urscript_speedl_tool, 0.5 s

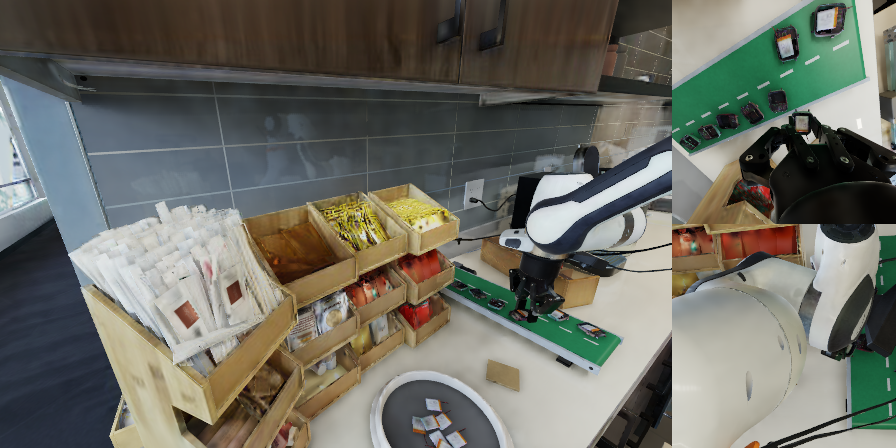R 452 440 561, -3 100 3, 9 4 -99, 36. Camera 528, -1 32 95, 100 4 0

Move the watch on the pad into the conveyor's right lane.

speedl(in_tool([0.139, -0.107, 0.008, -0.01, 0.00, -0.19]), a=5)
rq_move(255)
